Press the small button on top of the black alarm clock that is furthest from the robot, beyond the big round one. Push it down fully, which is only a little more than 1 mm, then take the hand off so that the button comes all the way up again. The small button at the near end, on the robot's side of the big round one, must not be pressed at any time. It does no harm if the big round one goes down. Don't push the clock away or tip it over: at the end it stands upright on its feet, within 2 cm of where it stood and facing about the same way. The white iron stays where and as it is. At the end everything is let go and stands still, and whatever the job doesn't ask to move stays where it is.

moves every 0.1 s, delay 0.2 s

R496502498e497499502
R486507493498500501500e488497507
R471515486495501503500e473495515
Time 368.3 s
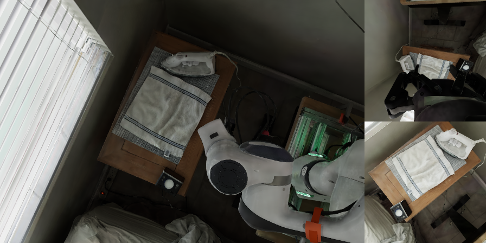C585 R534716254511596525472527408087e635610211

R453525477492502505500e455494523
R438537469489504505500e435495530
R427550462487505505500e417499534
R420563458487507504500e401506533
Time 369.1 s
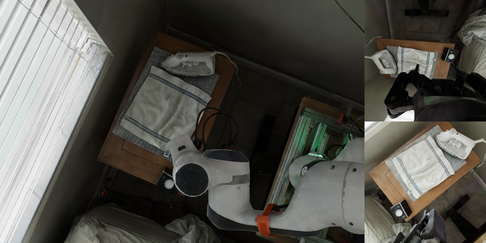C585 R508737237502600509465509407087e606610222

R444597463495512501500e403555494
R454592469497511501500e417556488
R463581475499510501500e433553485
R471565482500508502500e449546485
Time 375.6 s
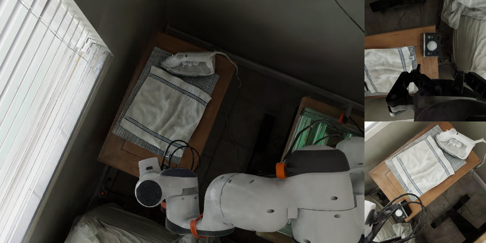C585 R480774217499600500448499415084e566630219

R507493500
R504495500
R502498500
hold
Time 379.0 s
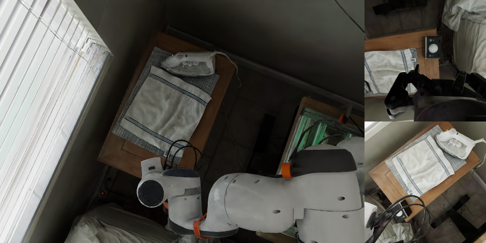C585 R483772217500600499447500415087e568628220

done
